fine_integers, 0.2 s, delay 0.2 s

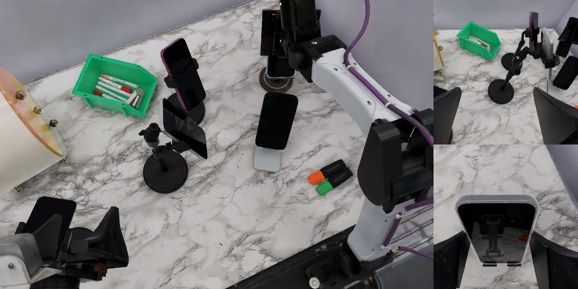R 529 -390 139, 70 -34 -63, -41 -91 3, 76. L 264 129 340, 92 -37 -13, -32 -91 26, 90. Camera 121 -16 853, 30 -15 -94, -41 -91 1
52918,-38996,13942,26082,-5447,12320,7603,26422,12938,33999,20931,-1203,17404,9040

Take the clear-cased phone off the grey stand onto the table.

52867,-39429,19284,25484,-5545,13625,3583,26422,12936,34014,20926,-1204,17406,9040
